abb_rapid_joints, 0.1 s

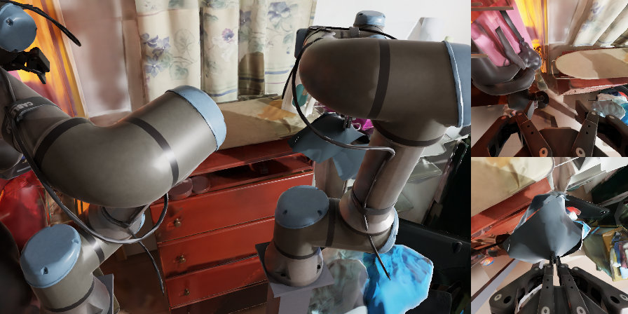R joints -113 -76 -118 -78 91 -2, 291 -536 214, -1 1 -100, -36 -93 0, 9. L joints -47 -54 -110 -87 71 41, 376 322 409, 46 -3 -89, -2 -100 3, 87. Camera -558 28 817, 77 -20 -61, -25 -97 0
T_ROB_R: MoveAbsJ [-113.3,-76.2,-117.5,-78.2,91.0,-2.1], vmax, fine, tool0;
T_ROB_R: g_MoveTo 9.4;
T_ROB_L: MoveAbsJ [-46.7,-54.2,-110.1,-86.5,71.4,40.6], vmax, fine, tool0;
T_ROB_L: g_MoveTo 87.0;

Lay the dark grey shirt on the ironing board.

T_ROB_R: MoveAbsJ [-105.4,-76.8,-111.4,-83.7,90.8,-7.8], vmax, fine, tool0;
T_ROB_R: g_MoveTo 0.2;
T_ROB_L: g_MoveTo 87.6;
